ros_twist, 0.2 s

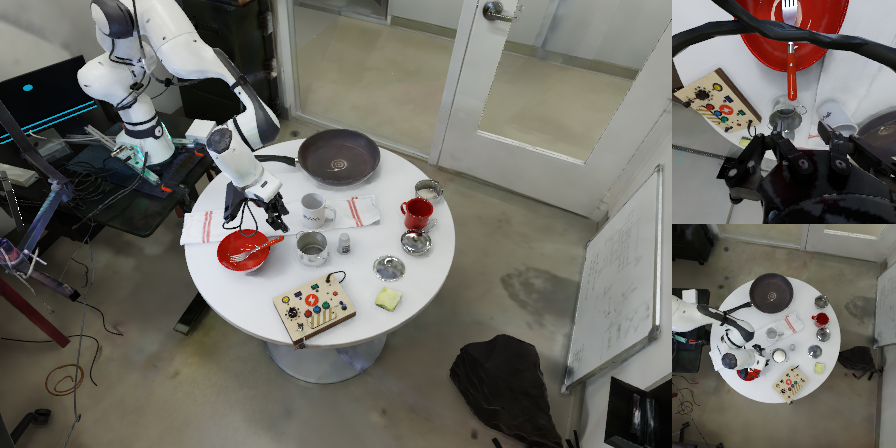R 646 -199 149, 33 18 -93, -44 90 2, 63. Camera 1063 -893 1061, -23 61 -76, 94 35 0

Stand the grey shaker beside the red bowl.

twist: {linear: {x: 0.091, y: 0.053, z: -0.004}, angular: {x: -0.07, y: 0.11, z: -0.05}}
gripper: {position: 0.064}
